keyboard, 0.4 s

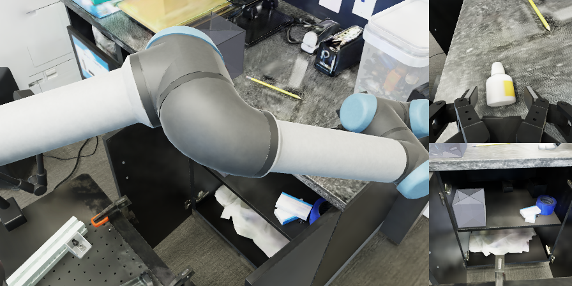R 284 769 722, -46 74 49, 73 0 68, 64. Camera 1179, 0 74 68, 100 0 0

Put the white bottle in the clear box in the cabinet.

> a1 f3 w1
